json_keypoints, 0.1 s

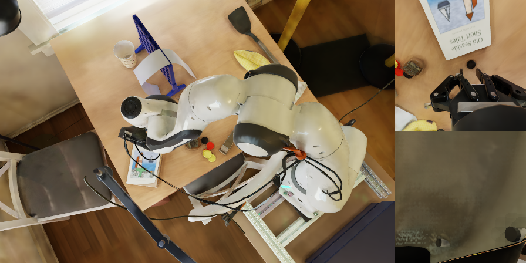R 524 329 44, 6 -10 -99, 87 49 0, 45. Camera 161 366 1236, 19 -13 -97, -60 -80 -1
{"arm": {"points": [517.2, 340.9, 163.5, 495.7, 313.0, 44.3, 552.2, 344.4, 44.3]}}

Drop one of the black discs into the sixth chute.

{"arm": {"points": [520.1, 357.8, 156.5, 499.9, 329.3, 37.3, 555.3, 361.3, 37.4]}}
